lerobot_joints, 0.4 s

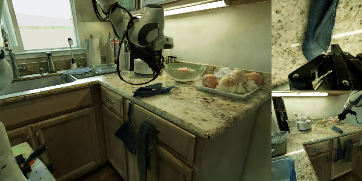R joints -46 26 47 -109 -4 150 10, 714 1 119, 37 24 -90, 17 93 32, 0. Camera 21 -488 322, 70 64 -33, 67 -74 -3
{"j1.pos": -46.1, "j2.pos": 26.4, "j3.pos": 46.6, "j4.pos": -109.5, "j5.pos": -3.8, "j6.pos": 150.0, "j7.pos": 9.8, "grip.pos": 0}

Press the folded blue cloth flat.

{"j1.pos": -27.8, "j2.pos": 30.4, "j3.pos": 31.6, "j4.pos": -102.0, "j5.pos": -18.3, "j6.pos": 147.2, "j7.pos": 29.0, "grip.pos": 0}
